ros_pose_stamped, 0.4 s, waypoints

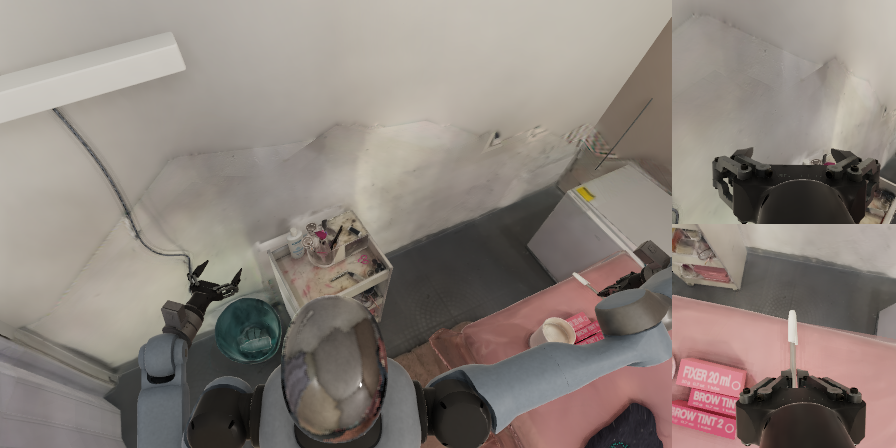R 348 -784 311, 20 14 -97, 58 -81 0, 7. L 418 317 427, 92 -28 -27, -28 -96 3, 103. Camera -101 -11 1398, 55 1 -83, -2 -100 -2
right_pose: {position: {x: 0.3480, y: -0.7837, z: 0.3112}, orientation: {x: -0.945, y: -0.304, z: -0.115, w: 0.036}}
right_gripper: {position: 0.0072}
left_pose: {position: {x: 0.4179, y: 0.3167, z: 0.4270}, orientation: {x: 0.790, y: -0.106, z: 0.596, w: 0.096}}
left_gripper: {position: 0.1032}

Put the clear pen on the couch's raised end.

right_pose: {position: {x: 0.3313, y: -0.7948, z: 0.3145}, orientation: {x: -0.948, y: -0.296, z: -0.114, w: 0.035}}
right_gripper: {position: 0.0000}
